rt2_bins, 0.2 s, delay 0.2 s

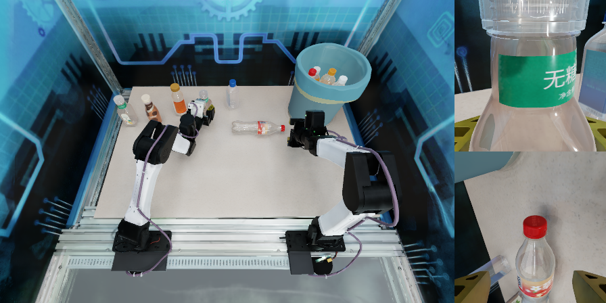R 426 -261 94, 71 18 -68, -70 4 -71, 58. L 584 108 76, 95 -32 0, -32 -95 -1, 56. Camera -116 0 852, 50 0 -86, 0 -100 -1

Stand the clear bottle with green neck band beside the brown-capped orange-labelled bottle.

0 128 127 128 129 128 127 95 128 128 128 128 128 128 214
